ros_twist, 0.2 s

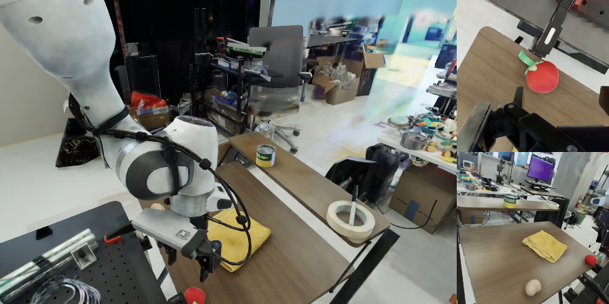R 398 -74 118, -18 -11 -98, -51 86 0, 81. Camera 286 -435 649, 44 73 -52, 85 -52 0

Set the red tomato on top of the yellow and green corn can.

twist: {linear: {x: -0.005, y: -0.009, z: -0.055}, angular: {x: 0.00, y: 0.02, z: 0.01}}
gripper: {position: 0.081}
